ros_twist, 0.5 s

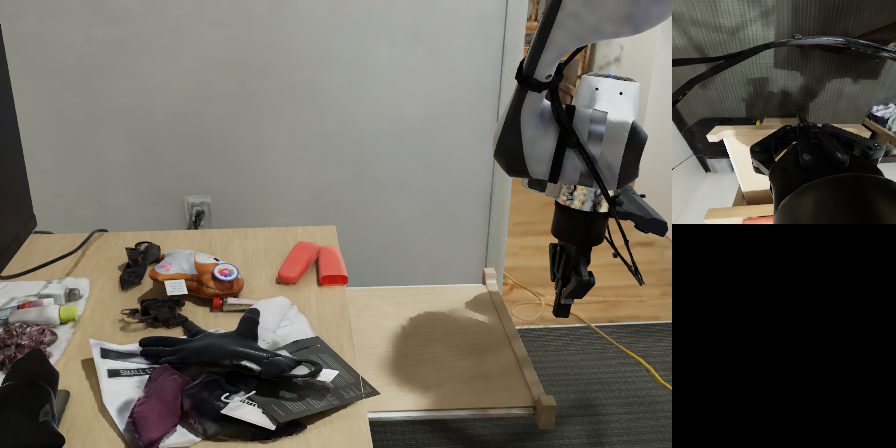R 291 -393 -19, 7 4 -100, -12 99 3, 0. Camera 559 686 605, 5 -91 -42, -100 -6 0

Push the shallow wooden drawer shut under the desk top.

twist: {linear: {x: -0.002, y: -0.003, z: -0.018}, angular: {x: 0.00, y: 0.00, z: -0.01}}
gripper: {position: 0.000}
